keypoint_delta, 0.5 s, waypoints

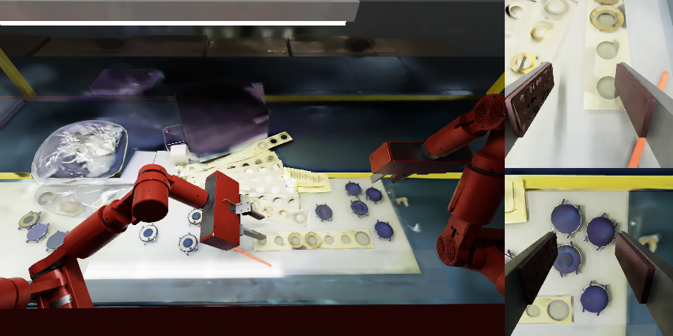R 347 498 377, 0 95 32, 100 0 1, 47. L 22 576 278, 68 74 3, 4 0 -100, 49. Base. Head 0 50. Camera 617, 0 77 64, 100 0 0

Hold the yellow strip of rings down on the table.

R501499500504500500495500500 L512505484503494492513494484 B499500500
